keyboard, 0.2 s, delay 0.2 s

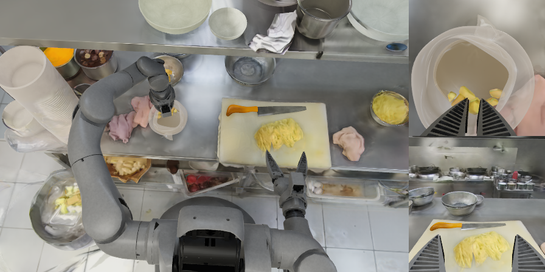R 290 1083 374, 5 35 93, 100 -1 -5, 119. L -173 1263 646, -3 99 10, -97 -1 -26, 18. Camera 1294, 0 93 38, 100 0 0

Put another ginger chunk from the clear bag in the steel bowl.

L> r43 i9 x2
